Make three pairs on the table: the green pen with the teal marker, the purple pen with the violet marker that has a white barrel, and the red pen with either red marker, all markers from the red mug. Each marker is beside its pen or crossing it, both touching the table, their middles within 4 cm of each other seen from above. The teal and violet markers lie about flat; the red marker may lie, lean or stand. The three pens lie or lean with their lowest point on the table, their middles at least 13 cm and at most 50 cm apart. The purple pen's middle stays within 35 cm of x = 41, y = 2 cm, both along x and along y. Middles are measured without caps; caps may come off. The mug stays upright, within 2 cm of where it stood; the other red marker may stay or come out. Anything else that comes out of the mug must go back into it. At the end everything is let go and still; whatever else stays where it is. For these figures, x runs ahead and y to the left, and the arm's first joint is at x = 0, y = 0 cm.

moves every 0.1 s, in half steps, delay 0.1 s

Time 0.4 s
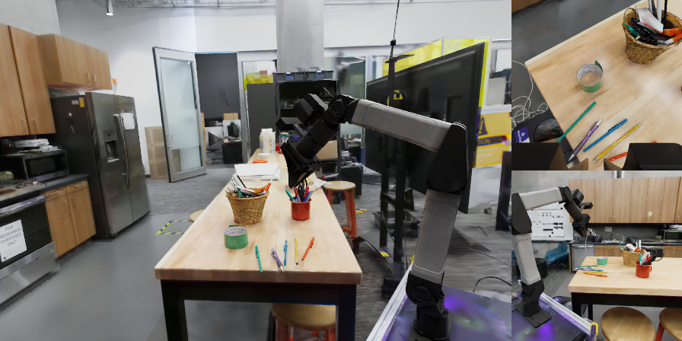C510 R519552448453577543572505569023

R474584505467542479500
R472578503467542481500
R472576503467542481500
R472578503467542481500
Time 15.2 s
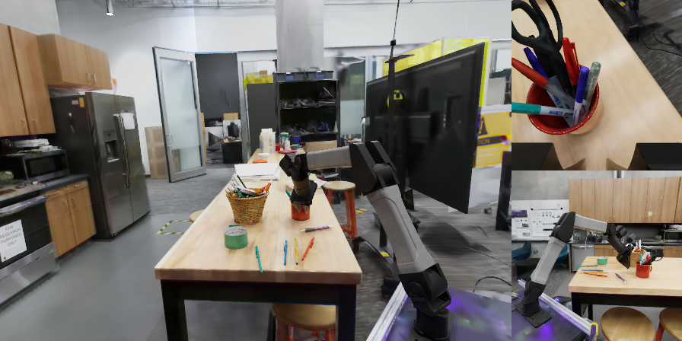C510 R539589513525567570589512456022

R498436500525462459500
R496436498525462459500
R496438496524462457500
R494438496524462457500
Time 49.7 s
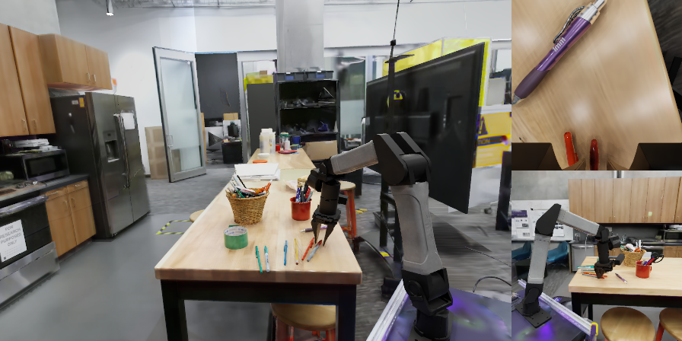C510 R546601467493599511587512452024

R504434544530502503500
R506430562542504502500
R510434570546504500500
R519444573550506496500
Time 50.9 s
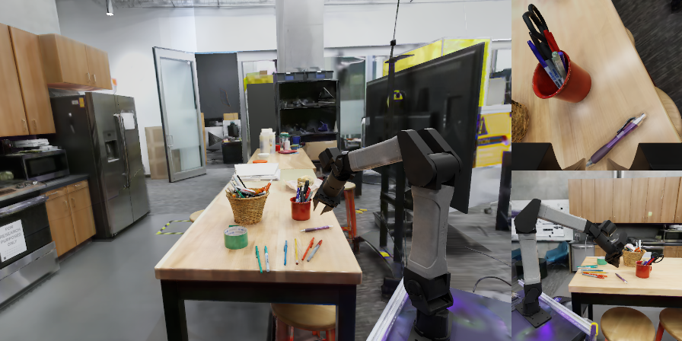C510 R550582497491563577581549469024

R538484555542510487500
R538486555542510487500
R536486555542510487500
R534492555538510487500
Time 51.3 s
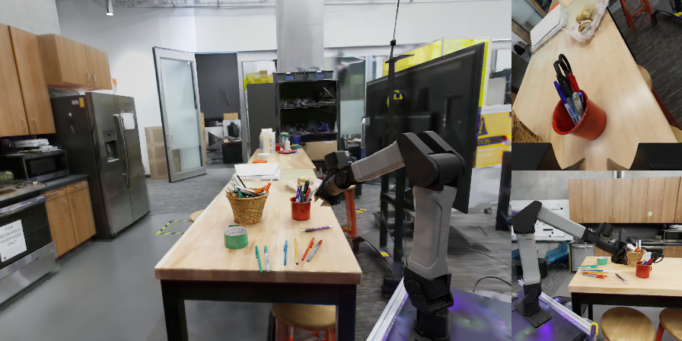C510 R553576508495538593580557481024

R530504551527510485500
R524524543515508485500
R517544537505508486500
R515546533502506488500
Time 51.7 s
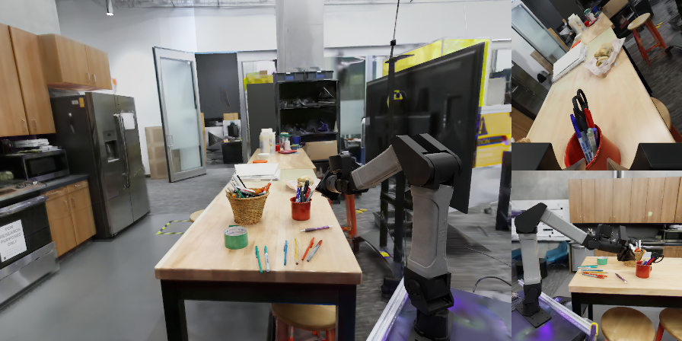C510 R556571516498519598580559490024

R513542532502506490500
R511538528500506490500
R509536524500504490500
R509534524500504492500
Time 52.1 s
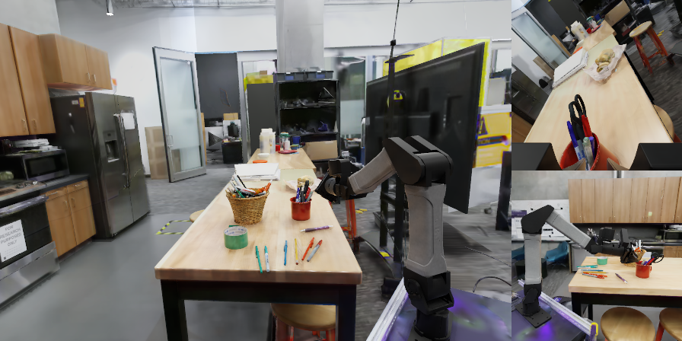C510 R556573519499516599581558491024

R509530526500504492500
R507530526500504492500
R507528522498504492500
R505522518498504492500
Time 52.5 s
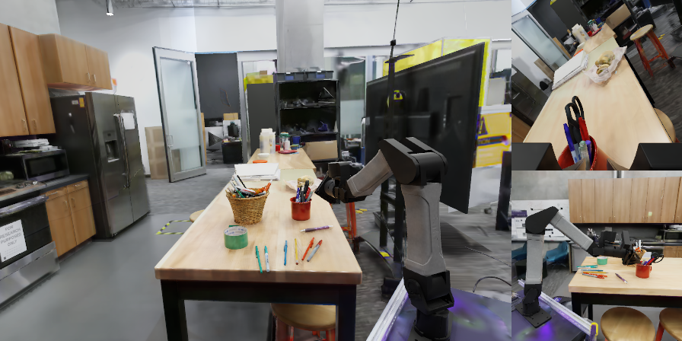C510 R557575521500514599581558492024

R506516514498504494500
R506514514498504494500
R506514514498504494500
R504512514500504494500
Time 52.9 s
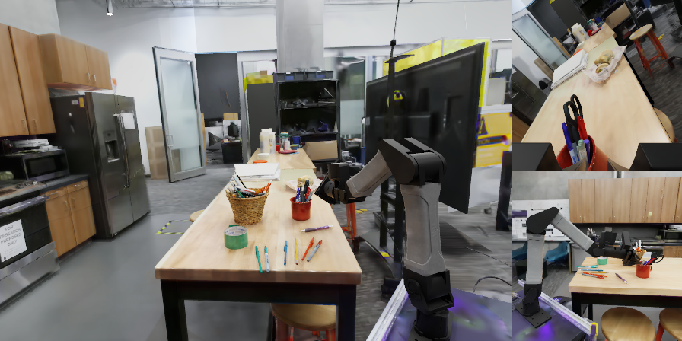C510 R557576522500515599582557491024

R504508514
R504498510
R502490508
R500484506
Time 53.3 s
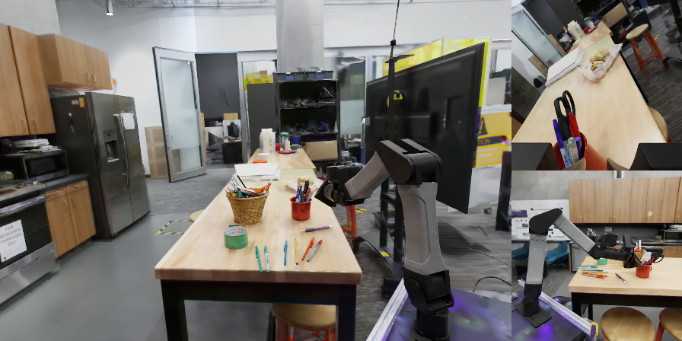C510 R557578523502516599583555490024

R498490504
hold
hold
hold
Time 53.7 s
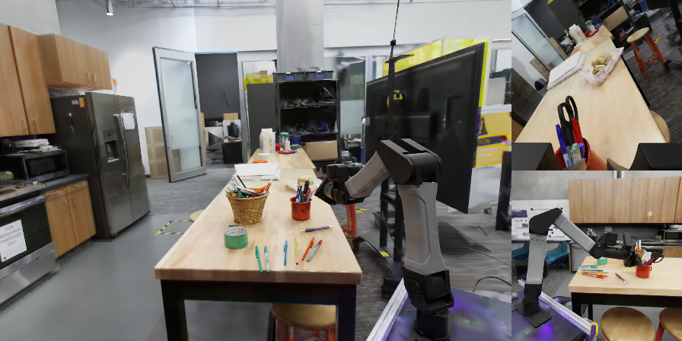C510 R557577523502514599583555490024

R498504510
R499508520498500502500
R499510526
R499510526
R497508522
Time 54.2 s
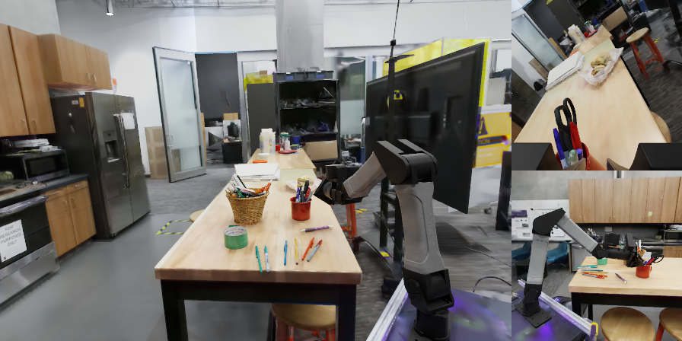C510 R558578527503514599583555489024

R497506516
R496504510
R496502504
R486500501
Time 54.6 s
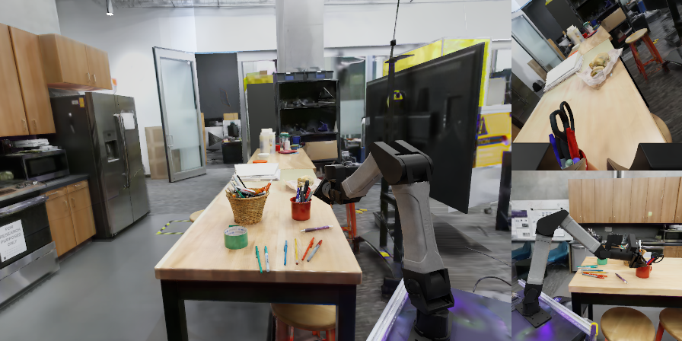C510 R558578530504514599583555489024

R478498499
R480500499
R480498499
R474498497
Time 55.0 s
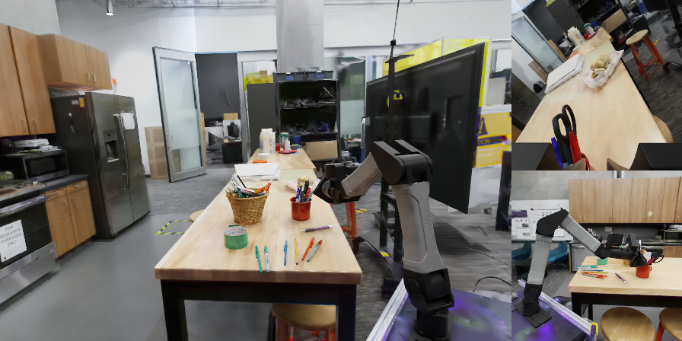C510 R558577530504514599583555489024

R466494497
R464492497
R472496497
R482502497
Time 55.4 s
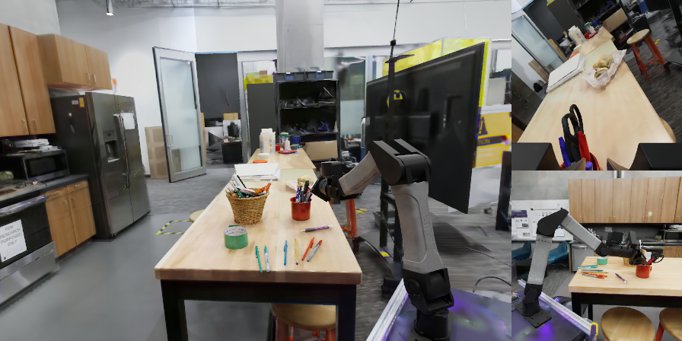C510 R554574530503514599583555490024

R486506497
R486508497
R486508497
R488506496
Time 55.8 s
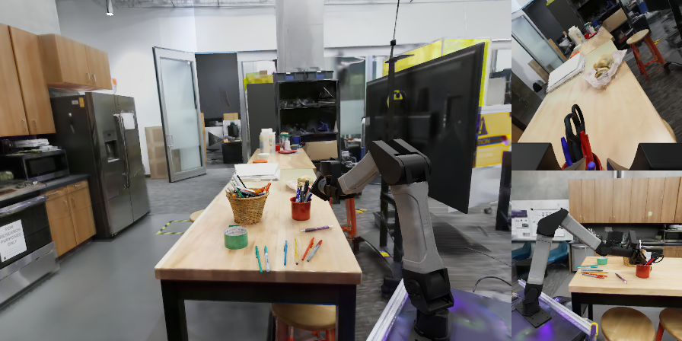C510 R554575530503515599583555489024

R492502496
R496502498
hold
hold
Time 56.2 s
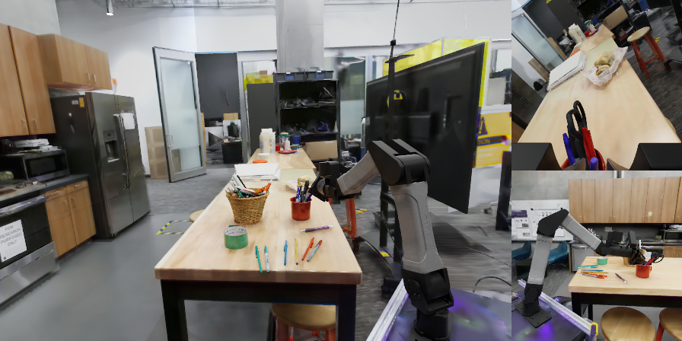C510 R553575530503515599583555489024

hold
R496502504
R492504508502500500500
R490506512
R491506514
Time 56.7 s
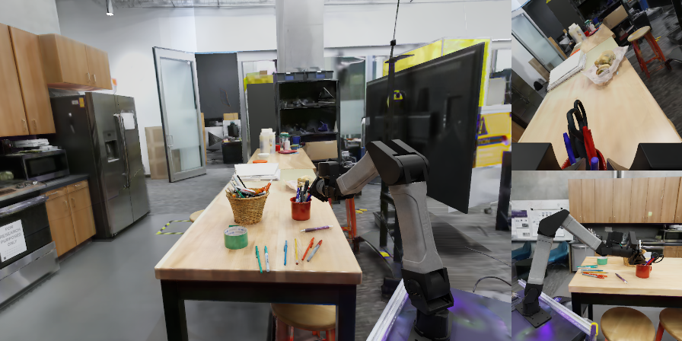C510 R552577531503515599583555489024

R493502514
R494500512
R498502510
R498504508
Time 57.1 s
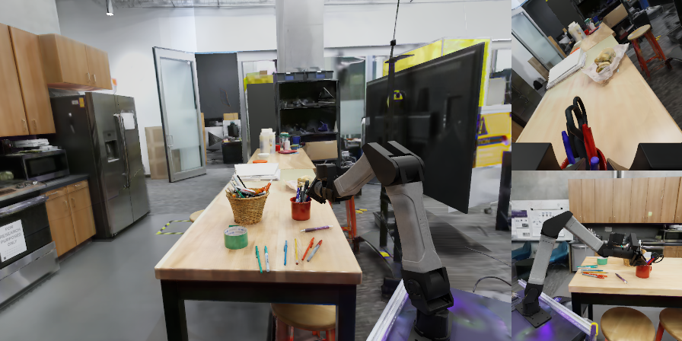C510 R551578533503515599583555489024

R500502506
R500498504
R500494504
R500492504
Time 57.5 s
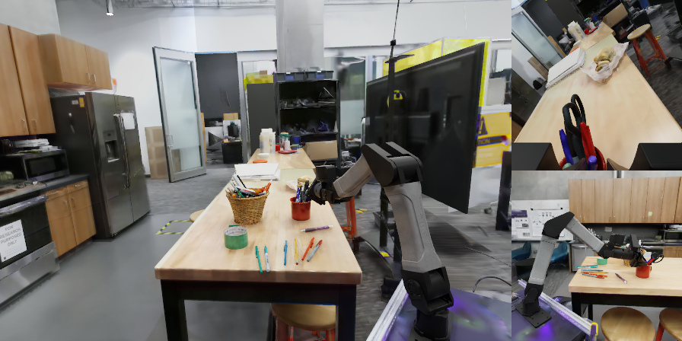C510 R551579533503515599583555489024

R500492504
R500494502
hold
hold
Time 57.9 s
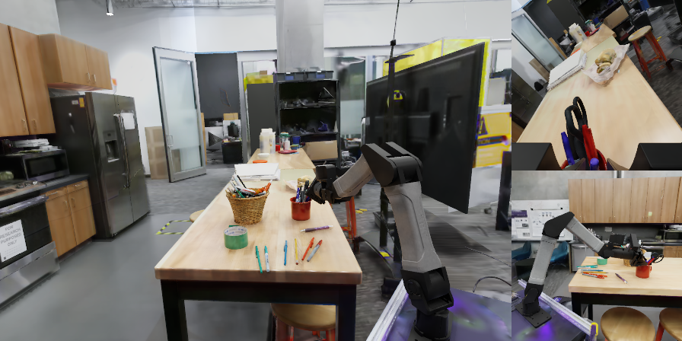C510 R551578533503514599582556490024

hold
R500500500498500500495
R500500500498500500495
R500502500498500500490
R502504498498500500492
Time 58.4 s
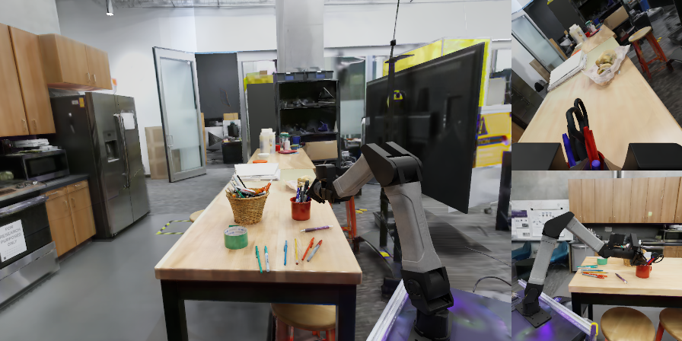C510 R550578534503514599582556490014

R502504498498500500493
R502504498498500500495
R502504498498500498495
R502504498498500498495
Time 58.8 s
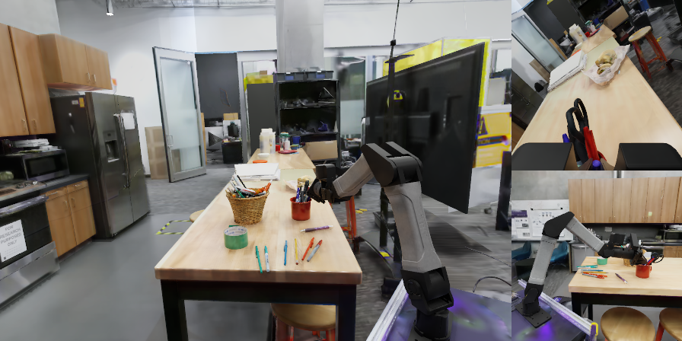C510 R551578533503514599582556489008

R500504498498500498505
R500504498
R502504498
hold
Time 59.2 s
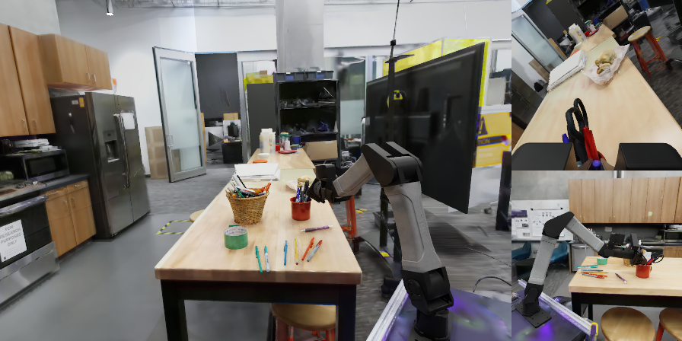C510 R551578534503514599582556489008

R502488500
R504474500500498498500
R510452502504498494500
R516432503508498492500
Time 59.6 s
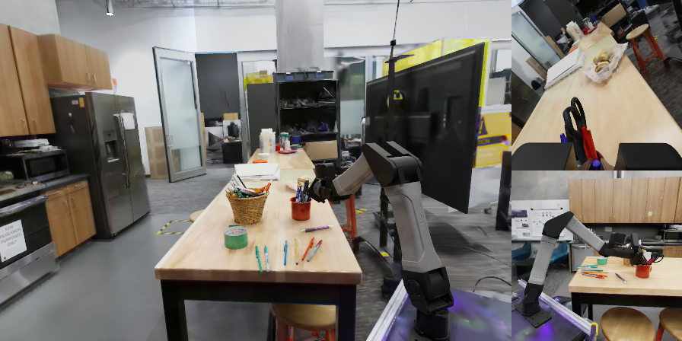C510 R551578534504517598583554487008

R526406507510498490500
R534382509514498490500
R540356513518498495500
R540338513520500499500
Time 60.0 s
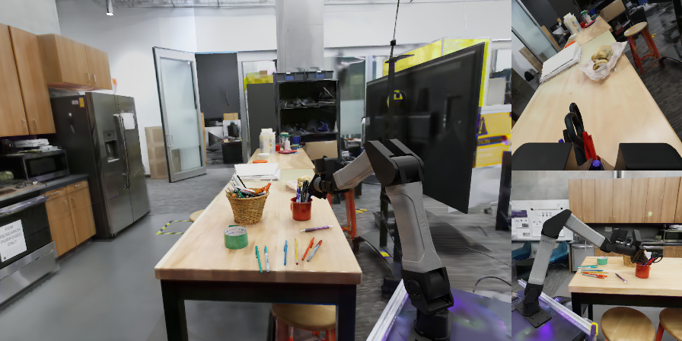C510 R553573535504521598587548486008

R526330507520498503500
R514330499520496503500
R508368496518496503500
R508404496518498503500
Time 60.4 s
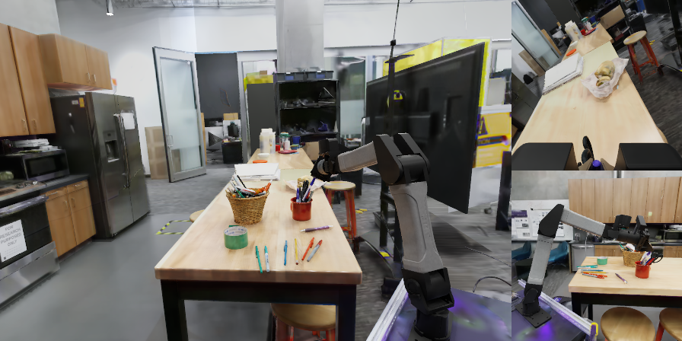C510 R556554537504517598586549488008

R510438494512498504500
R510454494510498502500
R510452496510498502500
R510450496512500502500
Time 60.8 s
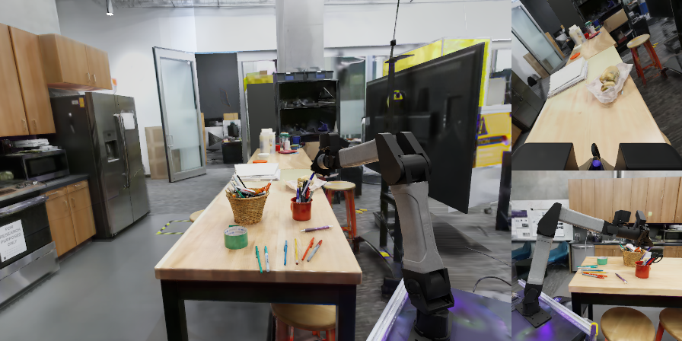C510 R556554537504518598587549488008

R510452496512500504500
R506456496510500504500
R504470496506500502500
R500488500
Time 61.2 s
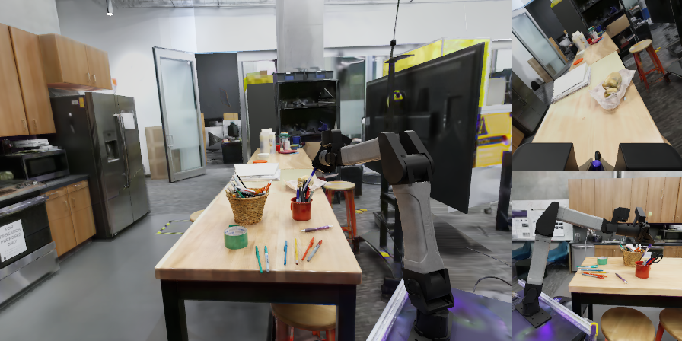C510 R557547536504513599586550490008

R498504500
R498512502
R498512502
R498512502
R498512502
R498512502
R498512502
R498510502
R498510502
R498510502
R500518492486506506500
R501526484472514513500
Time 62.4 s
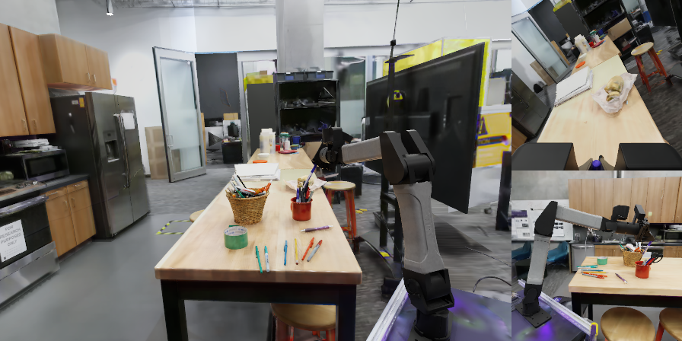C510 R558550534505519598586549486008

R505518480469520521500
R505502484473528527500
R499504484473530529500
R498516486471530531500
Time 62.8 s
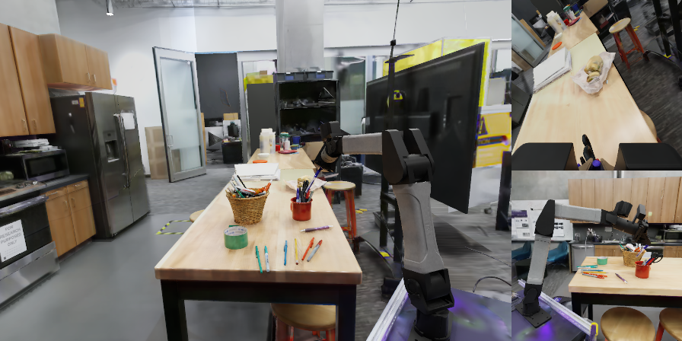C510 R560551529512538592581550469008

R498524486471530531500
R498526488471532529500
R497530484471532529500
R497532482473532529500
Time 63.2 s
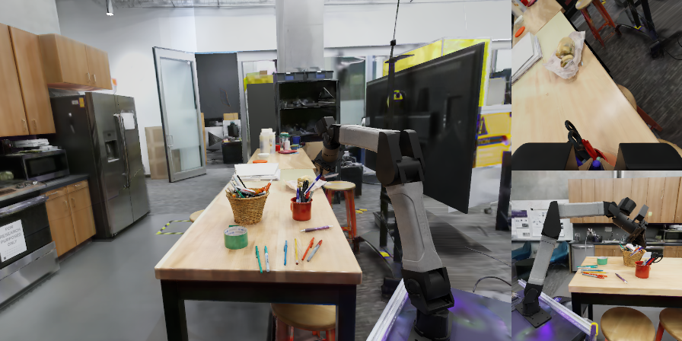C510 R561556524518559579569549447008

R499544476471532529500
R499554472471532529500
R499566468471532529500
R497574464471530529500
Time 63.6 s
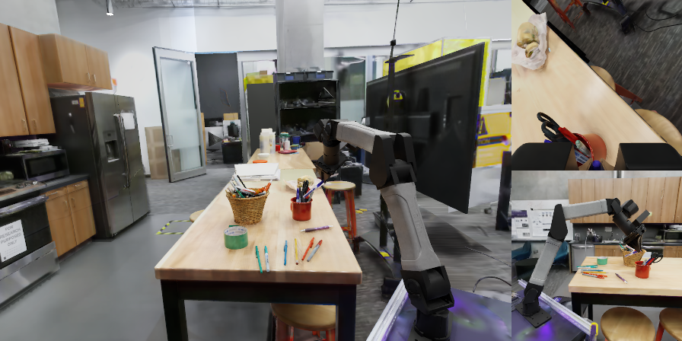C510 R561563516521575563556543429008

R499560476479524523500
R505574468473522521500
R506586458469524519500
R506580458469520517500
